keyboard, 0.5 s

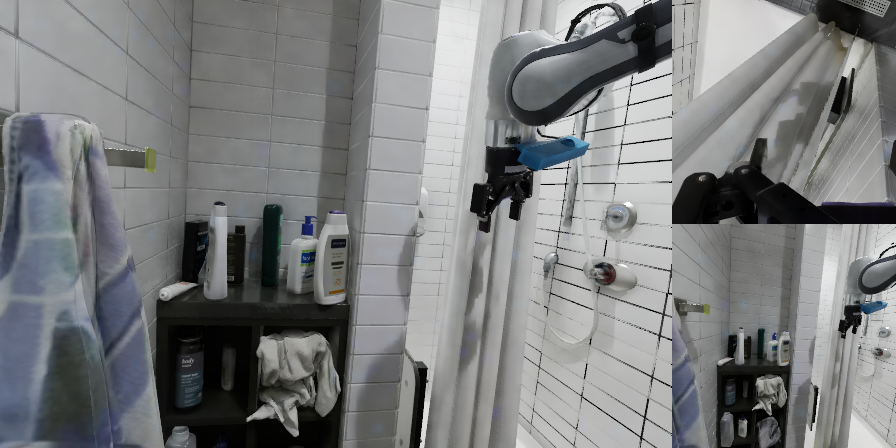R 344 39 672, 18 93 31, -86 31 -41, 88. Camera 269, 1 9 100, 100 -8 0

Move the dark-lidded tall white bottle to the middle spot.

> a153 r30 s6 i18 q1 j10
